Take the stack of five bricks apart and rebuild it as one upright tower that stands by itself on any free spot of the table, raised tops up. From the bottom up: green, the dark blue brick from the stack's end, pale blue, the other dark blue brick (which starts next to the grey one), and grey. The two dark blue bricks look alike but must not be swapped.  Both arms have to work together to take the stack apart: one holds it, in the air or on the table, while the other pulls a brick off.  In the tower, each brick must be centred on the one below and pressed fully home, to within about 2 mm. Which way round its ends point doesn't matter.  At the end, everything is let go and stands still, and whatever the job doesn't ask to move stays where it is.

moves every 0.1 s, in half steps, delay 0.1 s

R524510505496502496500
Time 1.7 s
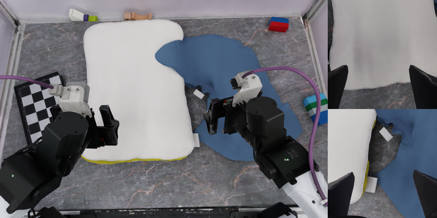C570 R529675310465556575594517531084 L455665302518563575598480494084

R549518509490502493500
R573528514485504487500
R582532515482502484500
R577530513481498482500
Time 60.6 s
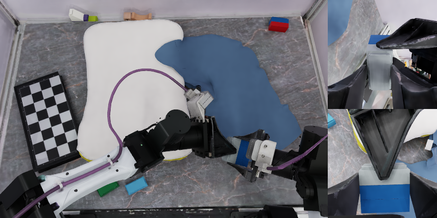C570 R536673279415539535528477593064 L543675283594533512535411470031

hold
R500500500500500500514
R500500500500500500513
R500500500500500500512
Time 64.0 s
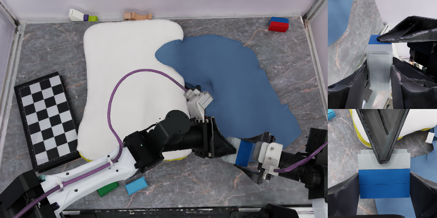C570 R541676278415540535527477593063 L543675283594532513535411470031

L463484507
L444476511
R503504503 L432470511
R508510506499504493490 L419474512501504507490
R514520506496506487490 L413482512504506513490
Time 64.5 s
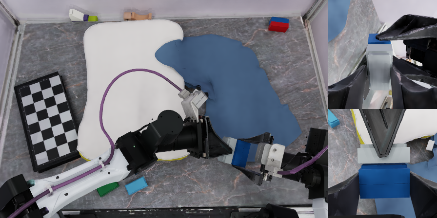C570 R539674277413536533526477594063 L538672283594531513534411470031

R510514505498504491490 L431510493512516522490
R507508505497504494490 L444544475517524533490
R503504503 L452572463519530545490
L452578463524532549490
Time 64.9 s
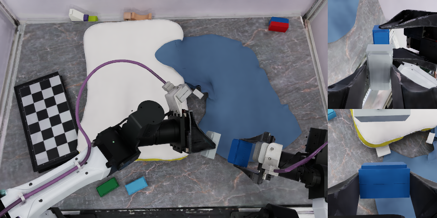C570 R541676278415541534527477594063 L528670285592537512539415464031

L453568464525534548490
L456554464528534545490
L459550464529536544490
L457554466531534545490
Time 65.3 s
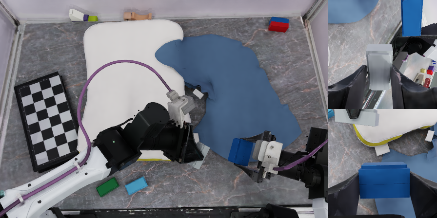C570 R541676279416541535528478593063 L521681280583555505550429451031

L455558468531532548490
L453560473531532548490
L453562475529530549490
L453564478529530549490
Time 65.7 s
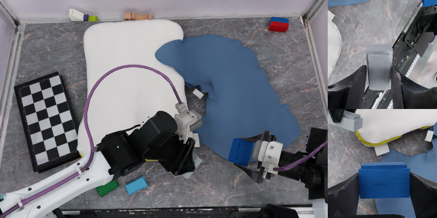C570 R541676279416541536528477593063 L515689274572569502553447434031

L453566478528530551490
L450566478528530551490
L451564480528530551490
L450562481529530549490
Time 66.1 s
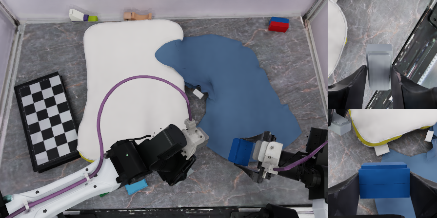C570 R541676279416541536528477593063 L509697270557582503552467422031

L448562482529530552490
L446564482529530552490
L451574488522522545490
L456578494517516536490
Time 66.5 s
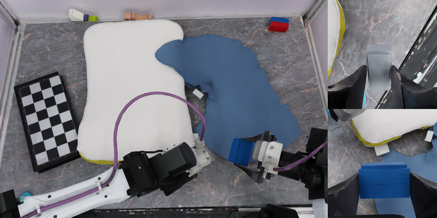C570 R541676279416541536528477593063 L504704267541591508545487412031

L462576500510510529490
L472568505508508520490
L484554504505506514490
L491546502504506510490
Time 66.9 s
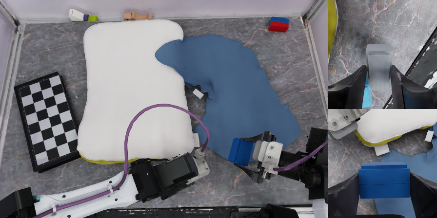C570 R541676279416541536528477593063 L499713266532594510542496409031

L493542501502504509490
L492538500501504507490
L489536500500504508490
L489534500500504508490
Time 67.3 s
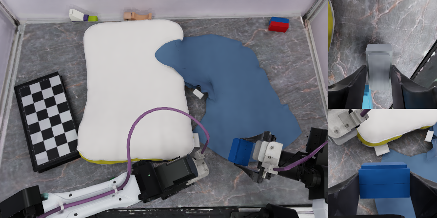C570 R541676279416541536528477593063 L499717266532594511541497409031

L489534500500504508490
L487536498500504511490
L485532498500504511490
L487526498500504511490
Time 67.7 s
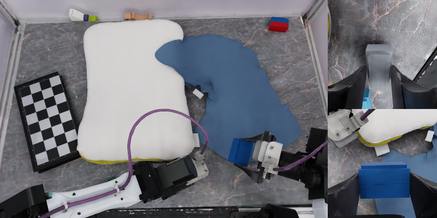C570 R541676278416541535528477593063 L500720266532594511541497409031

L485520498500504511490
L485518498500502511490
L485518498500504511490
L485518498500504511490
L486516497498504510490
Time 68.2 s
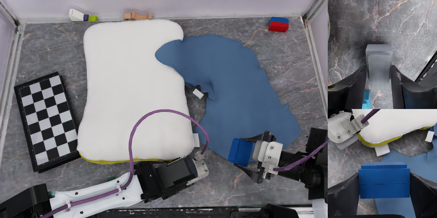C570 R541676278416541535528478593063 L500721267532594512541497409031

L486510497498502507490
L489504497
L492502497
L492502497
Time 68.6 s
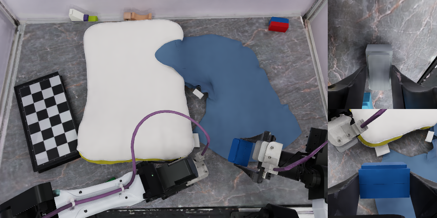C570 R541676278416541535528478593063 L499722266530595511540498408031

L492502497
L492502497
L492502497
L493502498
L493502498
L493502498
L494502497
L496500498
L496500498
L496500498
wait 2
L497500500500500500526
L499500499500500500526
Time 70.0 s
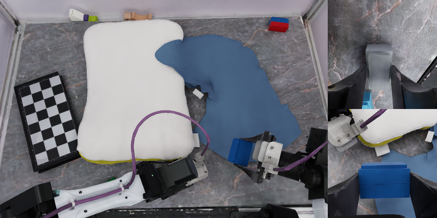C570 R541676278416541535528478593063 L499722266529595511540498408031

L499500499500500500524
L513494505
L521490508503500492500
L521490508503500492500
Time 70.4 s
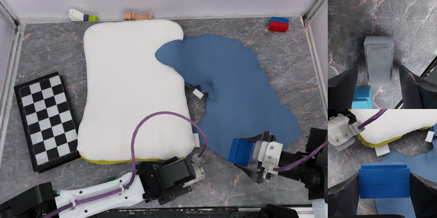C570 R541676278416541535528478593063 L495724265525596509540499408056

L521490508503500492500
L521460508503500492500
L520428506503500492500
L528394512498494483512
L533370518493488474512
L536384524484480468509
L534412523476474465500
